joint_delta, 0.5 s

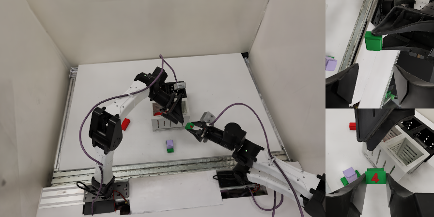R joints 43 34 16 9 -8 -11, 198 -96 183, 62 77 -14, 78 -60 17, 31. L joints -37 116 106 -67 59 -2, 226 -44 206, -42 -75 -51, -44 -32 84, 62. Camera -184 49 966, 53 -3 -85, -10 -100 -2

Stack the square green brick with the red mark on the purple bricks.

R548529506558534482489 L500500500500500500501
